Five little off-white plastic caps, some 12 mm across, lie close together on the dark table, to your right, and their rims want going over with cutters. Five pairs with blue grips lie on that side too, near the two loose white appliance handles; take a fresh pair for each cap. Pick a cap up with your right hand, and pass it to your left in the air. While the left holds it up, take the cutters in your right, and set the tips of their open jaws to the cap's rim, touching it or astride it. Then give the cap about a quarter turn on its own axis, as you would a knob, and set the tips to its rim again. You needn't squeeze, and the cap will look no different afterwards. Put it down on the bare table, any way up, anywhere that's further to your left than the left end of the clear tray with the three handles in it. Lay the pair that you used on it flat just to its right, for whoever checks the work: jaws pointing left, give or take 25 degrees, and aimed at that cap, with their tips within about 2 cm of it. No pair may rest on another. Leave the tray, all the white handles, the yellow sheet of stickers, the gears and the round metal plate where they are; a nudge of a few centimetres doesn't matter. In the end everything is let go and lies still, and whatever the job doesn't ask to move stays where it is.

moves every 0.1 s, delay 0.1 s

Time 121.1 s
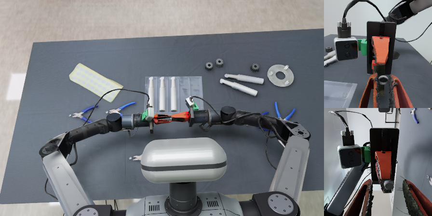C567 R505742344400500496500600500031 L504743345600500503503500400010

R570510507524499483500
R579509510528497480500 L497500499497500503490
R581508510529495480500 L495500499493500505490
R579509511529493480500 L492499500491500508490
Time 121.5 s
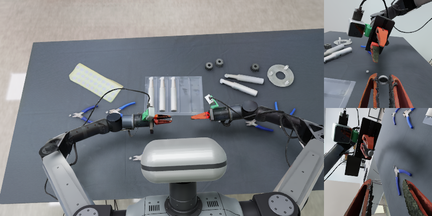C567 R527745345402518494516595528031 L505743345600502503503497400010

R579510511529492479500 L490500501489499510490
R579511511528489479500 L491499501489498510490
R579510510527487480500 L493499500490498510490
R577511511526485480500 L494499500491498510490
